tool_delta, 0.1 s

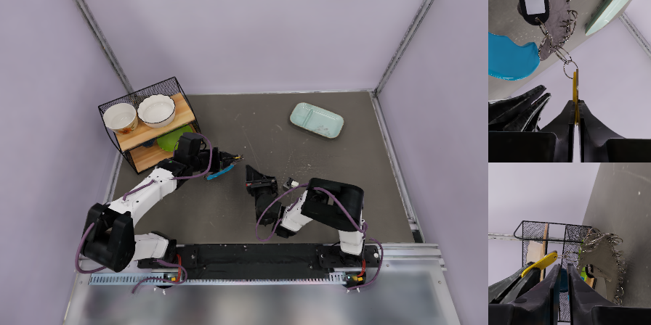R -4 823 437, -5 2 100, 15 99 -1, 9. L -62 792 464, 60 63 49, -4 -59 80, 4. Camera 960, -3 87 49, 100 3 0

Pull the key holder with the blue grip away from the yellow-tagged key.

R507510503499477474501 L497500497499494510496
